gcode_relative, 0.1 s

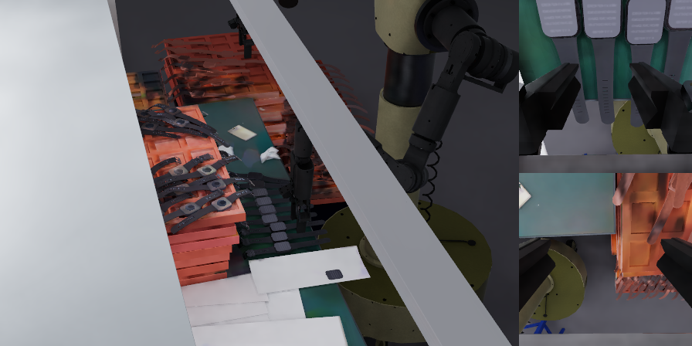R 457 -425 193, 0 -2 -100, -3 -100 2, 78. L 467 312 52, 3 0 -100, 0 -100 0, 43. Base. Camera 922 1882 1364, -18 -80 -58, -98 22 0

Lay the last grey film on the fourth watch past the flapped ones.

T2 G91 G1 X-7.8 Y26.7 Z-0.4 A-0.1 B0.1 C0.3 S44.6
